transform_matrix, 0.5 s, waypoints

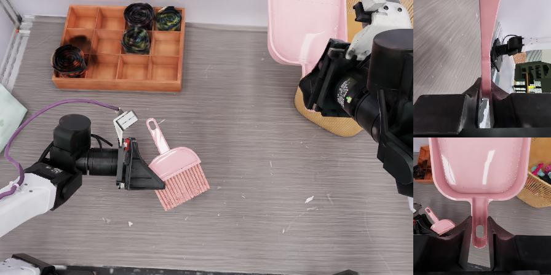R 317 -195 391, 83 22 -52, 12 -97 -22, 25. L 217 65 139, 9 -96 -25, -41 -26 87, 9. Camera 4 -33 863, 40 1 -92, 5 -100 2
right matrix: 0.549 0.120 0.827 0.317 -0.116 -0.969 0.218 -0.195 0.828 -0.215 -0.518 0.391; gripper: 0.025
left matrix: 0.905 -0.414 0.094 0.217 -0.021 -0.265 -0.964 0.065 0.424 0.871 -0.249 0.139; gripper: 0.009

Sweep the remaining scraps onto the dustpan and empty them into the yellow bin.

right matrix: 0.599 0.486 0.637 0.286 0.317 -0.874 0.368 -0.120 0.735 -0.019 -0.678 0.248; gripper: 0.000
left matrix: 0.904 -0.418 0.094 0.216 -0.020 -0.260 -0.965 0.065 0.428 0.870 -0.243 0.139; gripper: 0.000
